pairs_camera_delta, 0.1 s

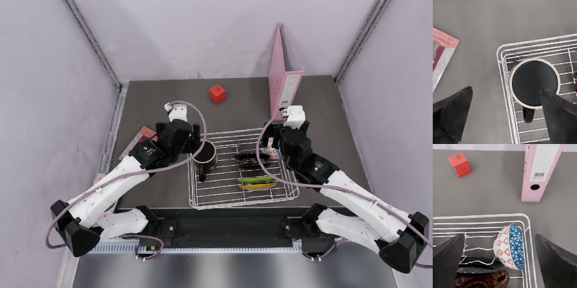R 212 -52 823, -6 -71 70, 100 -6 3, 88. L -116 -17 844, 9 -42 90, 100 4 -8, 88. Camera 964, -3 -48 -88

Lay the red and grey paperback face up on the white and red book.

L: position x=-12 y=+6 z=+10 rotation rx=-2.8 ry=-0.4 rz=-0.7
